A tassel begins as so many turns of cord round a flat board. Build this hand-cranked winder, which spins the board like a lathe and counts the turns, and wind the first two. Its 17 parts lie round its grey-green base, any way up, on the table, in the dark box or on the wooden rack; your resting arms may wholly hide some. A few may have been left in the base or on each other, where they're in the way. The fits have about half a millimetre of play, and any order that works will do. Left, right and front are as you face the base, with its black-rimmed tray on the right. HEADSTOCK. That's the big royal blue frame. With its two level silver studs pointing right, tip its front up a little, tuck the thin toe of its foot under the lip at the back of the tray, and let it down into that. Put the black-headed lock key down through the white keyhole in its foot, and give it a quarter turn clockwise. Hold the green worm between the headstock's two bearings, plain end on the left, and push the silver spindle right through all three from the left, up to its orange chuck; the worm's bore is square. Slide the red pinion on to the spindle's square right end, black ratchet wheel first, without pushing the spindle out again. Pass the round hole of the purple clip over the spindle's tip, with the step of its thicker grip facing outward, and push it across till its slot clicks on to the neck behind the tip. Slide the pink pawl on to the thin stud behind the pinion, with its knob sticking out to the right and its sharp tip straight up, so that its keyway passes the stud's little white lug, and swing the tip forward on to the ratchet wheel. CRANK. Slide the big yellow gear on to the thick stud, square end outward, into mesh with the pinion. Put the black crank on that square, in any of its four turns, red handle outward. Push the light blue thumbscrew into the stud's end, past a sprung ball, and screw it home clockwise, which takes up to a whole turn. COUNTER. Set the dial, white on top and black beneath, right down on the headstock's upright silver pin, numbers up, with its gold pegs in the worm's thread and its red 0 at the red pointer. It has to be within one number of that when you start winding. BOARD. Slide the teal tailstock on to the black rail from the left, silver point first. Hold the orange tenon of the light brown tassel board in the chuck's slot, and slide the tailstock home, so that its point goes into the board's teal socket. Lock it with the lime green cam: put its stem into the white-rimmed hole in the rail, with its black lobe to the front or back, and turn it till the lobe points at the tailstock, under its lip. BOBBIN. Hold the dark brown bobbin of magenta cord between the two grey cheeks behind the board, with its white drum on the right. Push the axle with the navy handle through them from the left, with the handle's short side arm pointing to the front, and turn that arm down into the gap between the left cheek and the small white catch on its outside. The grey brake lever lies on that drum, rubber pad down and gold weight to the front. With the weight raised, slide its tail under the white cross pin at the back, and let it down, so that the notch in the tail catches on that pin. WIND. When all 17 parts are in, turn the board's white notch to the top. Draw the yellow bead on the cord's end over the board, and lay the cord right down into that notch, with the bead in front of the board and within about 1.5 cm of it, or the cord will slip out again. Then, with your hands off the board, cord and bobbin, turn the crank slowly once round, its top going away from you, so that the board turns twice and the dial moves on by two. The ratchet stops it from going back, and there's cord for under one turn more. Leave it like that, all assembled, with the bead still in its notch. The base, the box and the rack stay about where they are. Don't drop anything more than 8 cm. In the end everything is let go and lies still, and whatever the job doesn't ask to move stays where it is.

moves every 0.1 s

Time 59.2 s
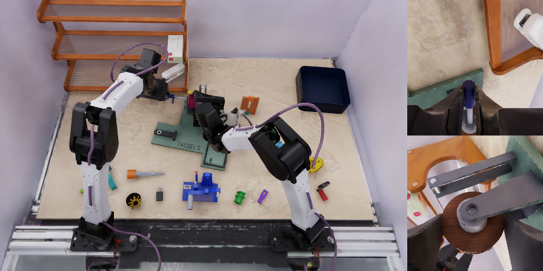C561 R499723408494536593492593463070 L468724413504590544519456588014

L507498497
L506498497
L506498498
L506498499
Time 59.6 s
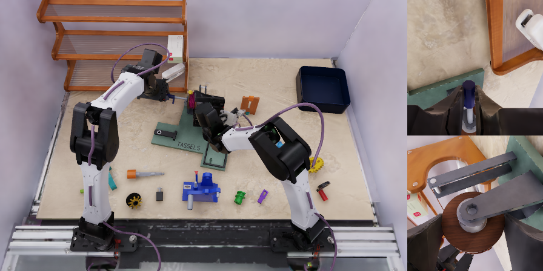C561 R499723408495536593492593463070 L469724412502590544517457588014

L505498499
L503499500
L502499500
hold
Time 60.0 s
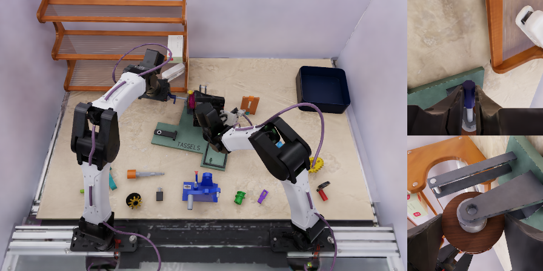C561 R499723408495536593492593463070 L470723412502590544518456588014

hold
hold
L498500501
L493501502
